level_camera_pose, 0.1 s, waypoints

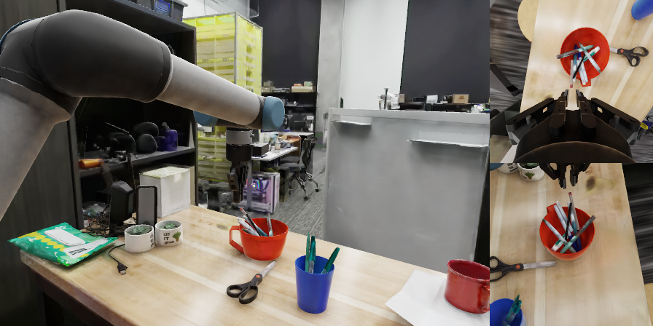R -15 272 910, 0 100 0, -29 0 -96, 17. Camera 426, 0 19 98, 100 -2 0
R496568478500600500471500404017

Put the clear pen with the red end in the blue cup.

R497570478500600500471500404017
